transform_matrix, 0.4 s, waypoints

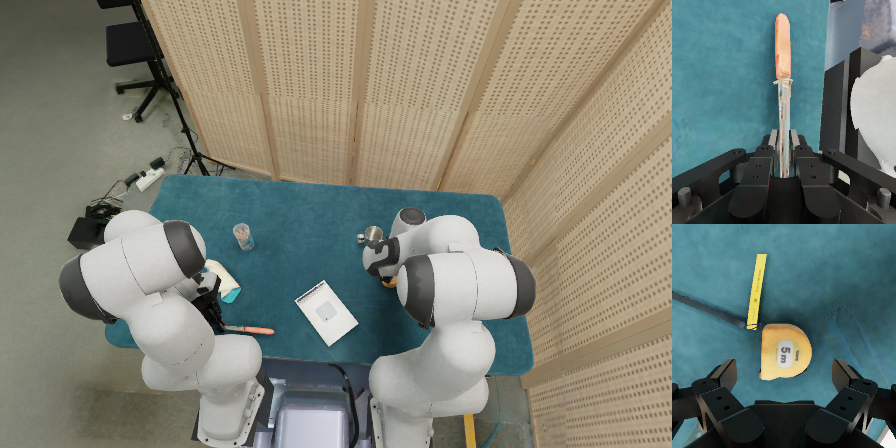R 405 -213 81, 0 0 -100, -89 46 0, 85. L 174 327 43, -32 -46 -83, -90 -13 42, 10. Camera -178 -43 1234, 54 3 -84, 9 -100 2
right matrix: -0.459 -0.889 -0.002 0.405 -0.889 0.459 0.002 -0.213 -0.001 0.002 -1.000 0.081; gripper: 0.085
left matrix: 0.301 -0.899 -0.320 0.174 -0.880 -0.132 -0.457 0.327 0.369 0.419 -0.830 0.043; gripper: 0.010

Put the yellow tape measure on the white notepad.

right matrix: -0.454 -0.891 -0.004 0.404 -0.891 0.453 0.004 -0.212 -0.002 0.006 -1.000 0.041
left matrix: 0.303 -0.898 -0.319 0.177 -0.879 -0.134 -0.457 0.330 0.368 0.418 -0.831 0.055; gripper: 0.076
